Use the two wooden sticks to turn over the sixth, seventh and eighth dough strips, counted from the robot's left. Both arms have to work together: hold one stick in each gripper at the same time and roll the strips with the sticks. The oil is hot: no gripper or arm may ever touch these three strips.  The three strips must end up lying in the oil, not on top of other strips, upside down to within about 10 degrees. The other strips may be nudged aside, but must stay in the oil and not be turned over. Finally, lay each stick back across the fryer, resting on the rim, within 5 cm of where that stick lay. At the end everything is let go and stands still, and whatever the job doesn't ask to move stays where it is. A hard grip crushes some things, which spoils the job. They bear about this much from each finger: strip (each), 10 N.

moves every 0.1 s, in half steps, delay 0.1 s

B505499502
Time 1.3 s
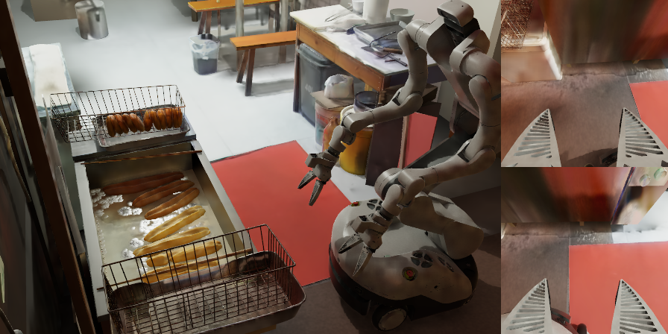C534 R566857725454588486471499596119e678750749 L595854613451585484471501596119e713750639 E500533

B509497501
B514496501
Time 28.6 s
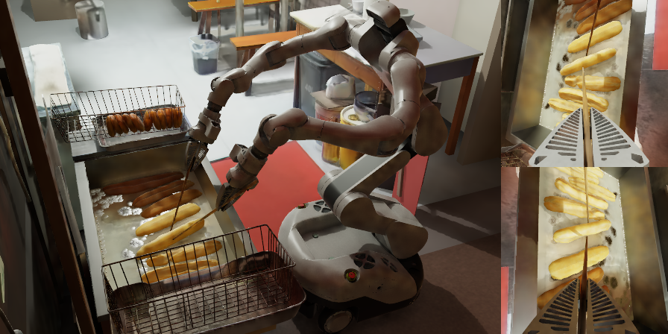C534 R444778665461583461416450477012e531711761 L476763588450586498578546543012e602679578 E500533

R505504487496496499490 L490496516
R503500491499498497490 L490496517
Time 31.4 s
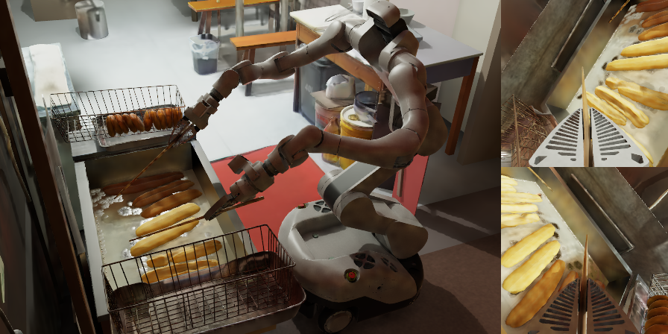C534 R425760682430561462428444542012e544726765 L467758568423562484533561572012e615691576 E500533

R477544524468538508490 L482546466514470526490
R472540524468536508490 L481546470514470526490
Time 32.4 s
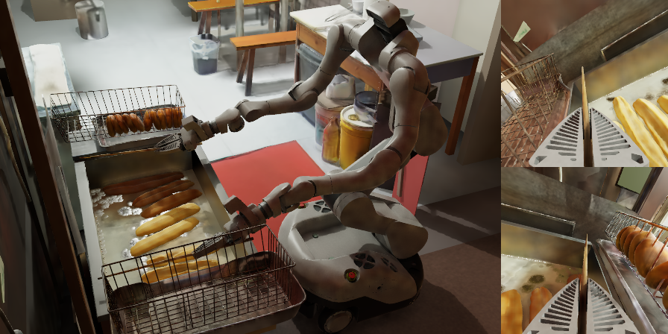C534 R406778699407534488478472593012e565741739 L457779547417531455472548584012e609720592 E500533

R489532507 L496532492
R490526503 L496524494
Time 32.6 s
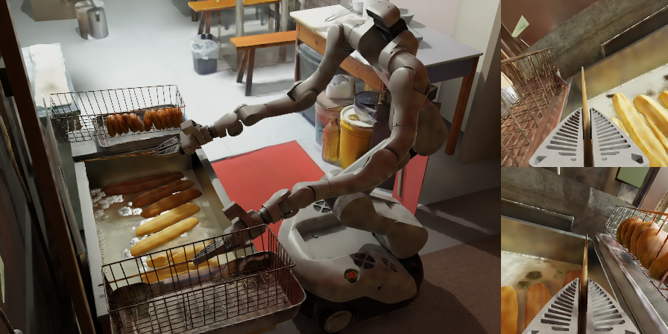C534 R405783701407534489479472594012e564741738 L457783546417531454472547584012e607721594 E500533

R494516498 L495514496
R497510497 L496508499
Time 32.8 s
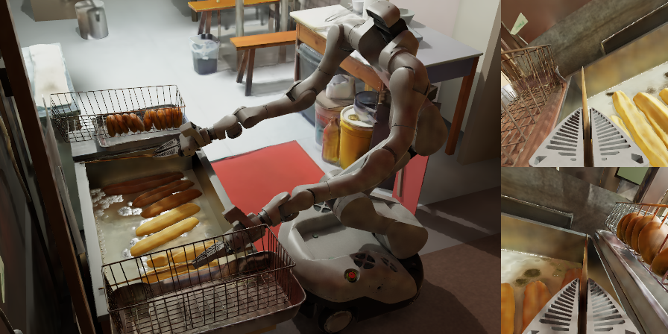C534 R404786702407534489479472594012e563740738 L457786545417531454472547584012e606721595 E500533

R498502493 L497502501
R501500492
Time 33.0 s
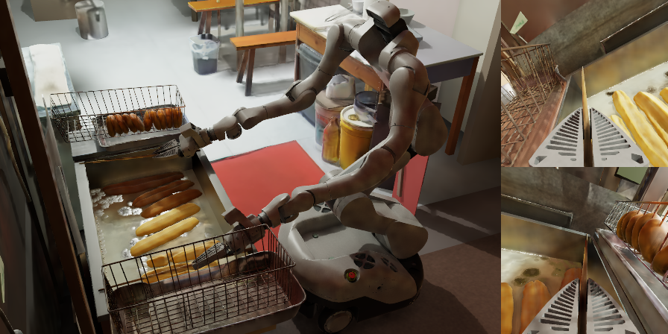C534 R404786702407534489479472594012e563740738 L457786545417531454472547584012e605721595 E500533

R501500492
R501500492
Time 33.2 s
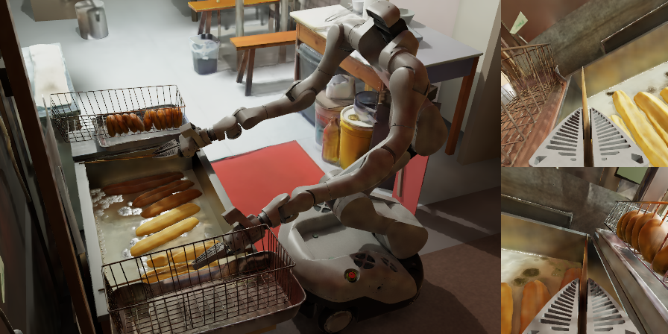C534 R404786702407534489479472594012e562740738 L457786545417531454472547584012e605721595 E500533

R501500492
R500500494
hold
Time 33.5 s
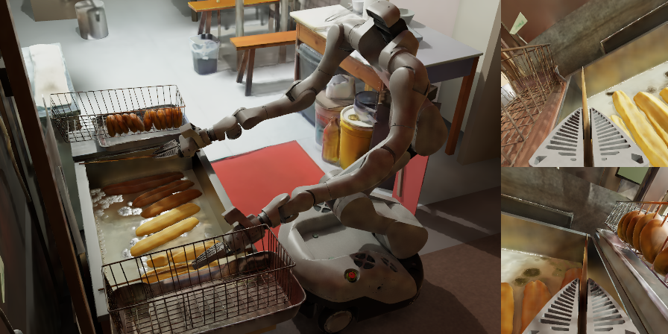C534 R404786701407534489479472594012e562740738 L457786545417531454472547584012e605721595 E500533

hold
hold
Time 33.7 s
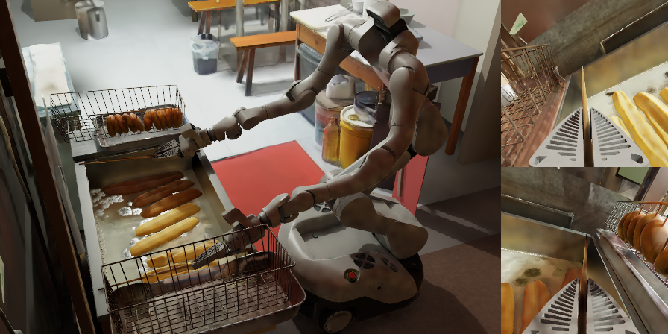C534 R404786701407534489478472594012e562740737 L457786545417531455472547584012e605721595 E500533

hold
R500500500500500500516 L500502500500500500516
R500500500500500500516 L500502500500500500516
R500500500500500500514 L500502500500500500514
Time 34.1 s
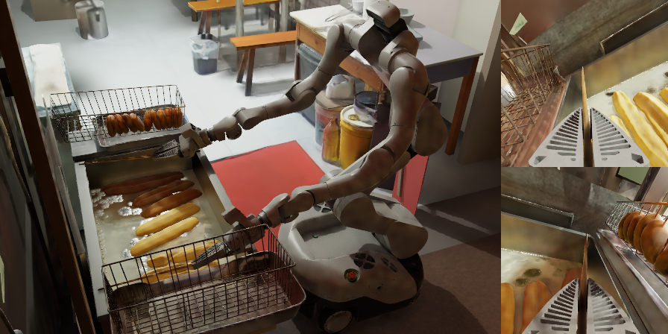C534 R404786701407534488478472594013e562740737 L457786545416531455472547584013e605721595 E500533

hold
hold
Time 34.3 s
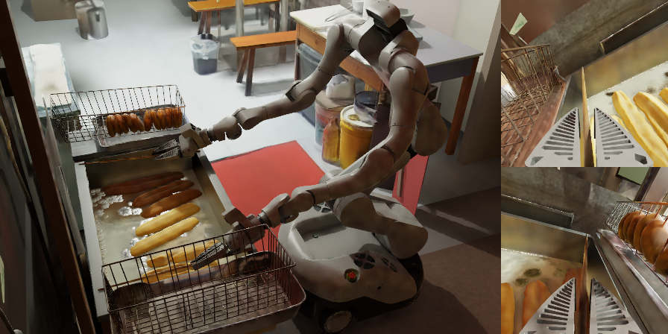C534 R404786701407534488478472594026e562740737 L457786545416531455472547584026e605721595 E500533

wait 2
R510482497 L506482508
R519464494 L511464517
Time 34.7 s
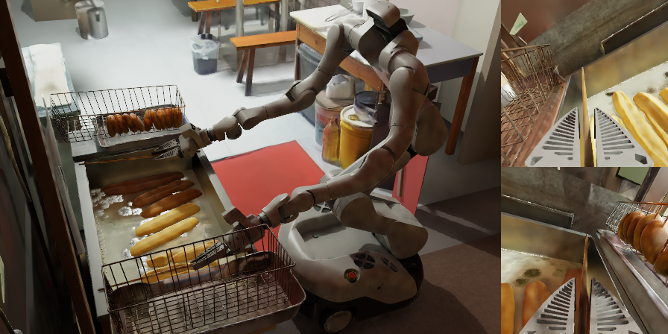C534 R404785700407534488478472594026e563740738 L456785546416531455472547584026e606721595 E500533

R537448498 L526444522
R549436500 L536432530
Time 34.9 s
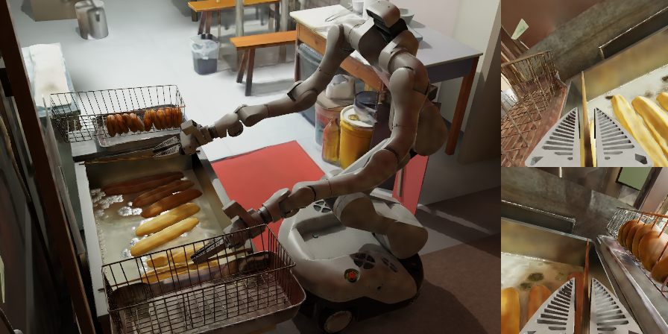C534 R406780699407533487478473594026e565741739 L457780548416530455472547584026e609721593 E500533

R574444512500502500506 L564442542501500498505
R596460524500502500506 L586460550501500498505
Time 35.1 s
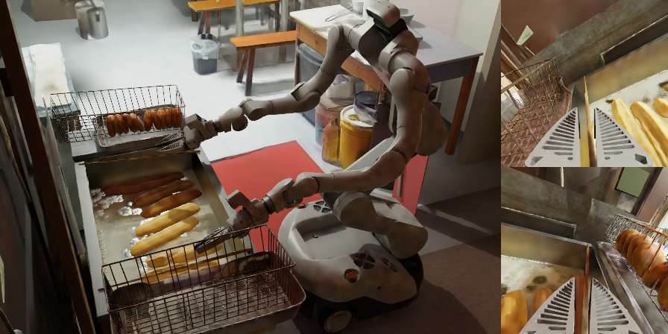C534 R412772698406533487478473594027e569744741 L461772552416530455472547584027e616721591 E500533

R598482529501502498505 L591482548
R589490530 L584492543
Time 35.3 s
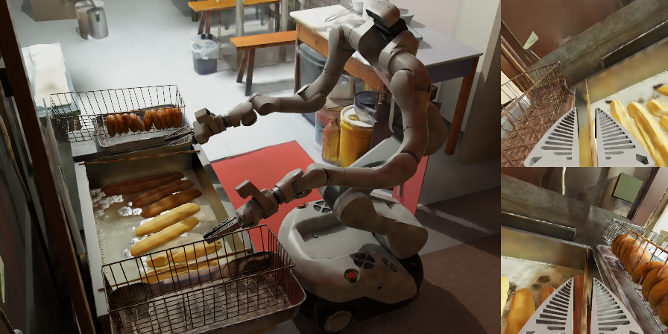C534 R421768699406532487478473594030e577747744 L469767557416530455471547584030e624721589 E500533

R571496527 L568498535e563508501
R557498525 L557502531e552508504
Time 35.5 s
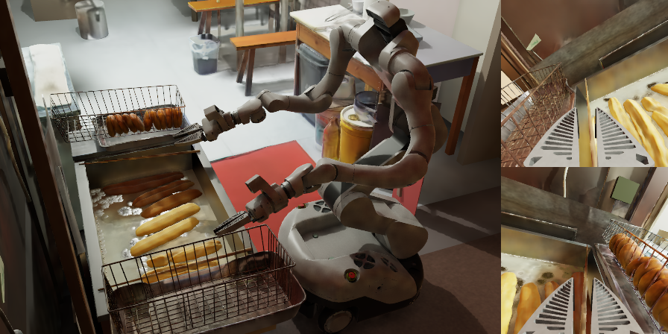C534 R430766700406533487477473594031e583749747 L477765560416530455471547584030e632721588 E500533

R539498522 L541504523
R527500520 L529504515
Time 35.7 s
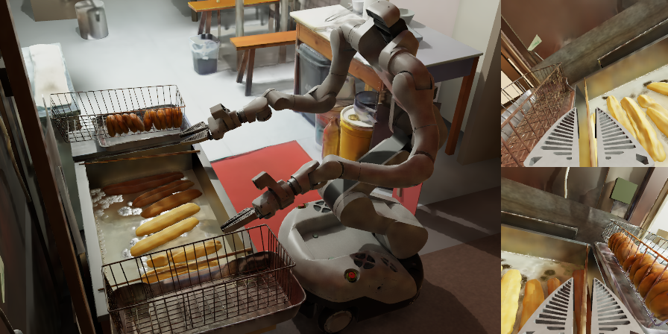C534 R435765701406533487477474594031e587750748 L481764563416530455472547584030e636722588 E500533

R511502517 L518504504
R503504516 L508504501
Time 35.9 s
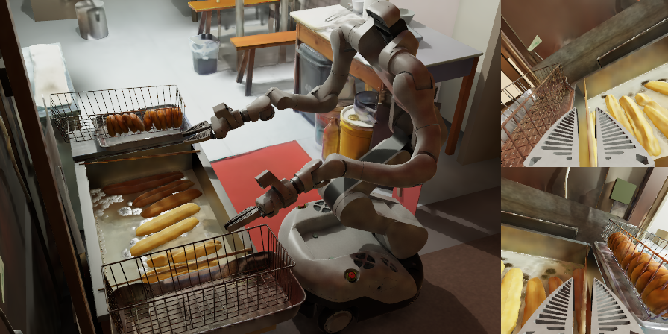C534 R437765701407533487477474594031e589750749 L483764564416531455472547584030e638722588 E500533

R499504515 L503504499
R499504515
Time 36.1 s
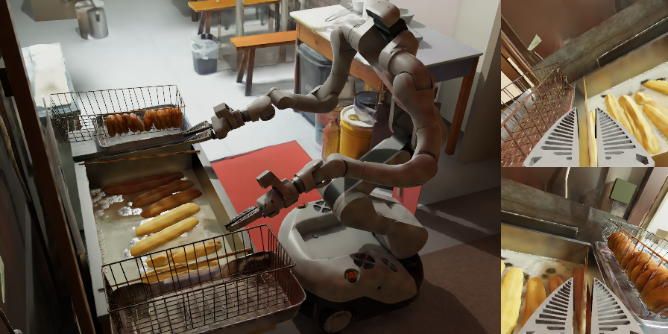C534 R437765702407533487477474594031e590750749 L484765565416531455472547584030e638722588 E500533

R497502514
R497502514
R499502510
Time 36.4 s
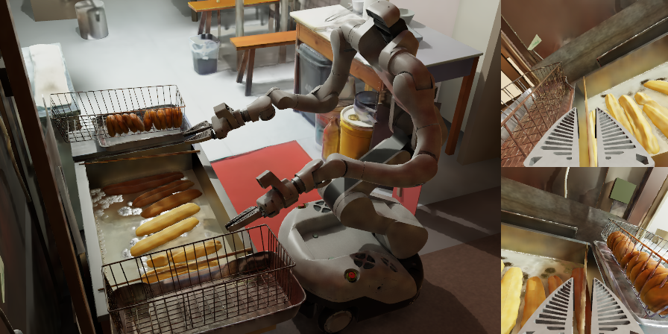C534 R437765702407533487478473594031e590750749 L484765565416531455472547584030e638722588 E500533

R498502506
hold
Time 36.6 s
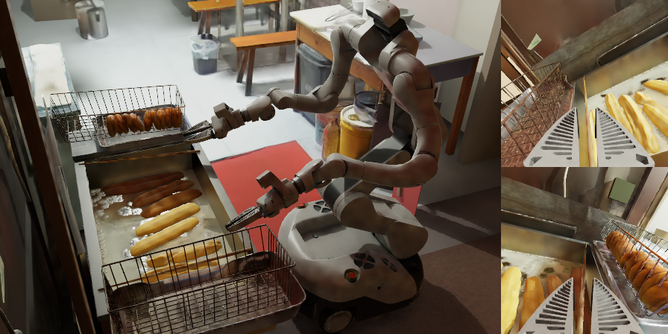C534 R437765703406533488478473594031e590750749 L484765565416531455472547584030e638722588 E500533

hold
hold
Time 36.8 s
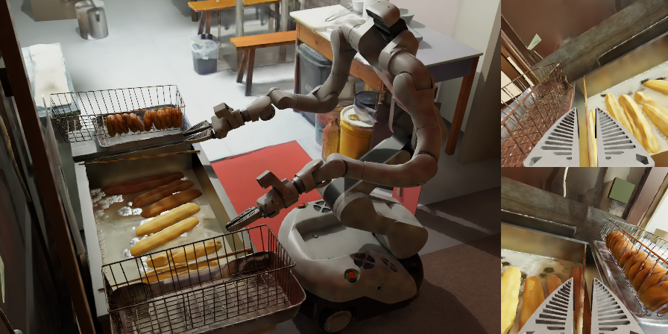C534 R437765703406533488478473594031e590750749 L484765565416531455472547584030e638722588 E500533

hold
hold
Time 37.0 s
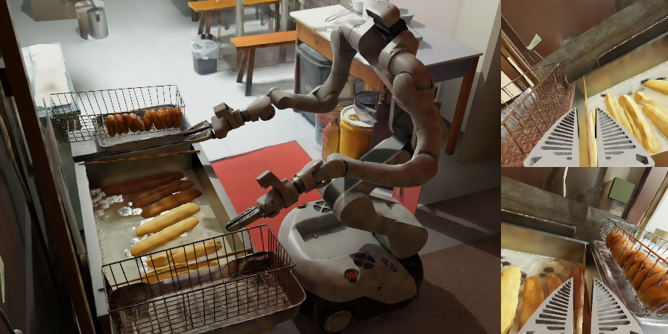C534 R437765703406533488478473594031e590750749 L484765565416531455472547584030e638722588 E500533

hold
hold
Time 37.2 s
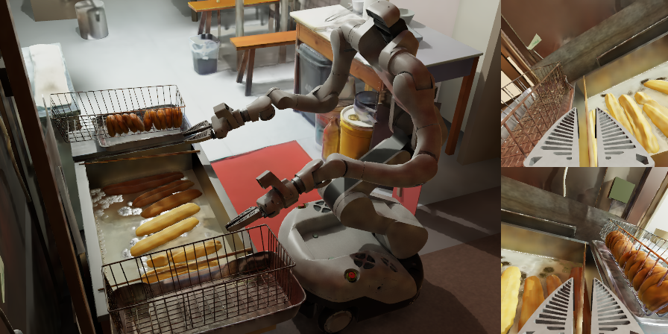C534 R437765703406533488478473594031e590750749 L484765565416531455472547584030e638722588 E500533

hold
hold
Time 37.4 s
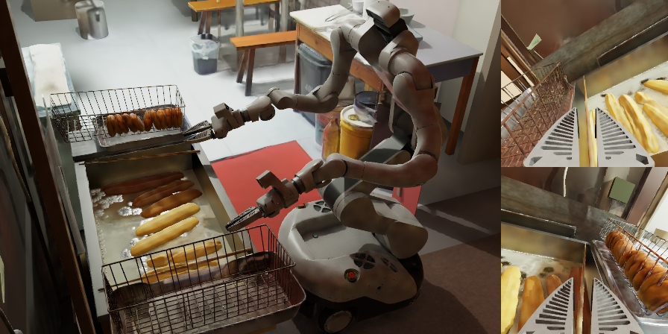C534 R437765703406533488478473594031e590750749 L484765565416531455472547584030e638722588 E500533

hold
hold
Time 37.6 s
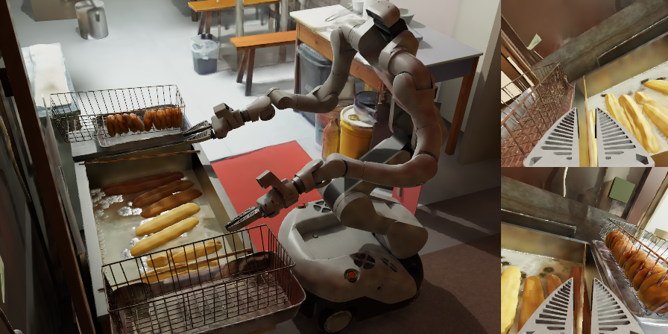C534 R437765703406533488478473594031e590750749 L484765565416531455472547584030e638722588 E500533

hold
hold
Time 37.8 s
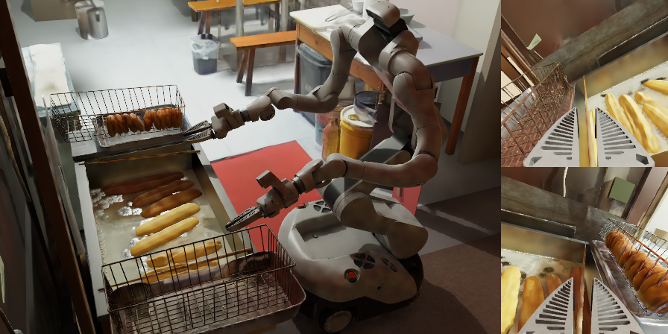C534 R437765703406533488478473594031e590750749 L484765565416531455472547584030e638722588 E500533

done
